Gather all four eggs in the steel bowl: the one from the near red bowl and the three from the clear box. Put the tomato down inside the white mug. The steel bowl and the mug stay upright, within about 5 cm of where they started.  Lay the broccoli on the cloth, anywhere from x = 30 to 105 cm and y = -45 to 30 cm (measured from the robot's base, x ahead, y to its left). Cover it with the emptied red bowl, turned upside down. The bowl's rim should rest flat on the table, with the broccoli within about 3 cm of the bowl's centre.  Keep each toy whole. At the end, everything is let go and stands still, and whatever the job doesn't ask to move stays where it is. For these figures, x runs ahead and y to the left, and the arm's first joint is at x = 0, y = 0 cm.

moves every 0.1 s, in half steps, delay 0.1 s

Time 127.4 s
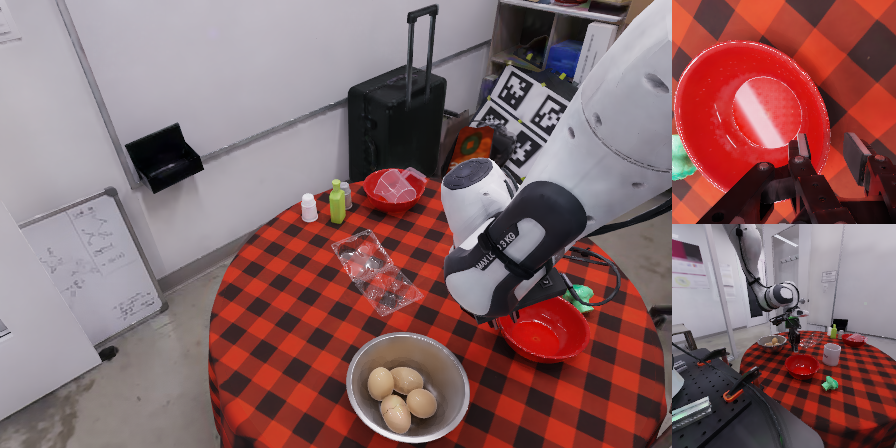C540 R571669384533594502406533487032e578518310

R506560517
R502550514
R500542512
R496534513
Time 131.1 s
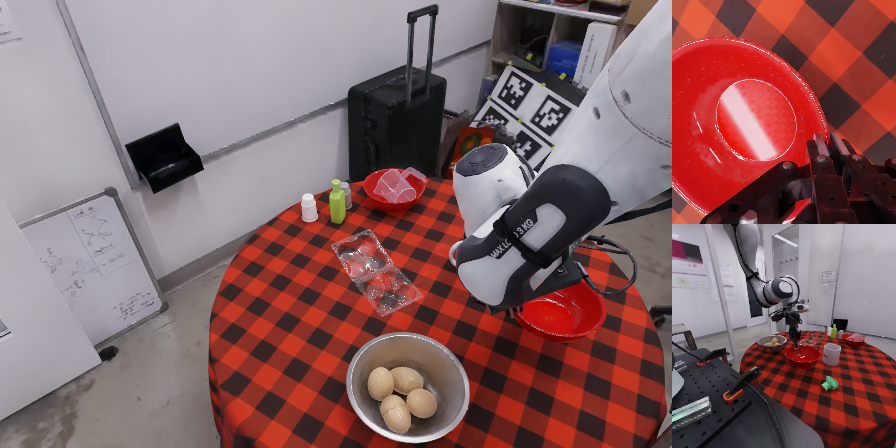C540 R573661384532595504406532487007e581513307

R501504504
R499506504
R499506504
R499506504
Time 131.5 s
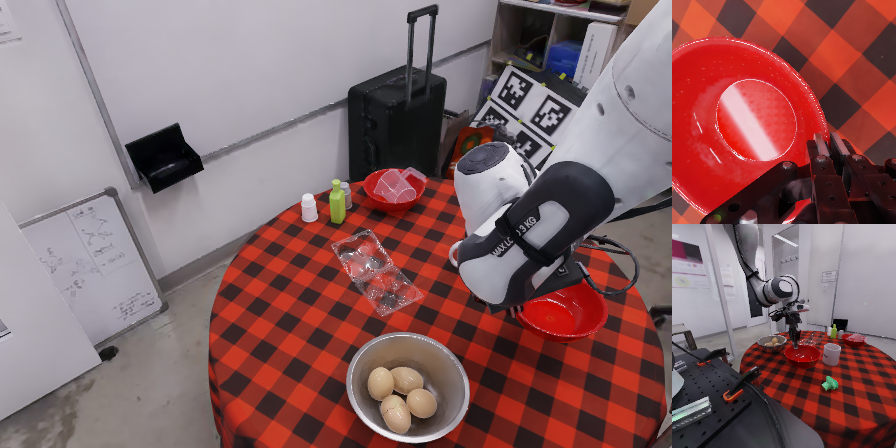C540 R573661384532595504406533488007e581512307

R499506504
R499506504
R499506504
R499506504
R499506504
R499504504
R497504505
R495502505
R495502505
R496502503
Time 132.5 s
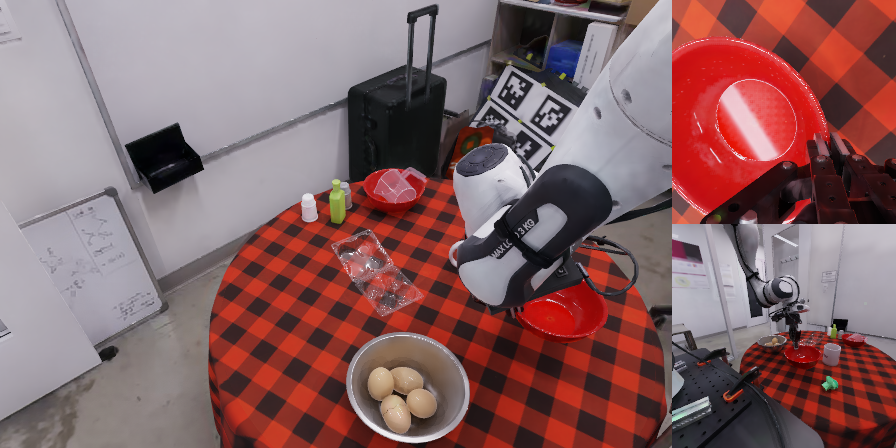C540 R573661384533594504406533488007e581513307

hold
hold
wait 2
R498480500498500516493
R494460501496500531493
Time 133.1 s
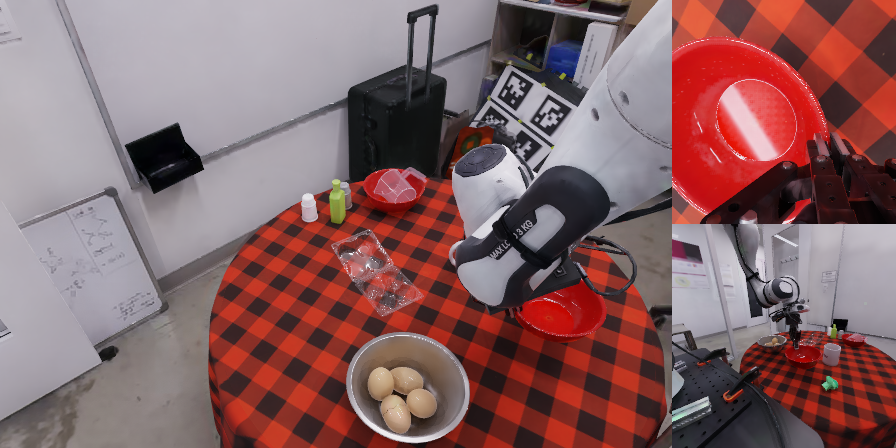C540 R573662385532595505406533488007e582512308

R494440501492500545493
R499420496489500554493
R501408496488498560493
R503402494488496562493
